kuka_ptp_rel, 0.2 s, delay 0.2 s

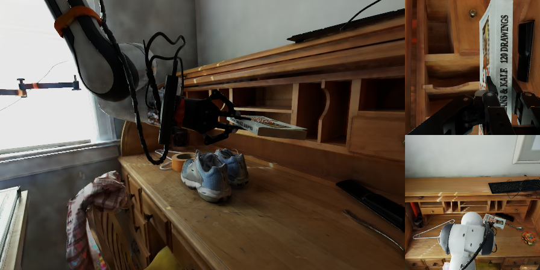R joints -23 7 7 -147 -145 122 73, 542 -255 229, 69 -70 -19, -15 12 -98, 18. Camera 191 -556 298, 59 78 -20, 79 -61 -4

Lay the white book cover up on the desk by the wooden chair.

PTP_REL {A1 -1.31, A2 6.37, A3 -1.36, A4 4.56, A5 4.04, A6 0.96, A7 -2.30}
GRIP(0.0)
